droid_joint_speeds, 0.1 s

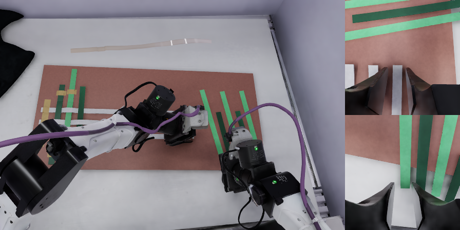R joints 16 55 24 -34 2 5, 177 -256 32, 43 9 -90, 19 -98 0, 26. L joints -48 128 81 8 37 24, 304 -154 31, -2 -86 -51, -100 1 1, 31. Camera 18 -1 847, 39 -12 -91, -4 -99 11

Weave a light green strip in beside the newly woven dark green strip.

[0.01, -0.02, -0.01, -0.01, 0.00, 0.01, 0.72, 0.00, 0.00, 0.00, 0.00, 0.00, 0.00, 0.66]
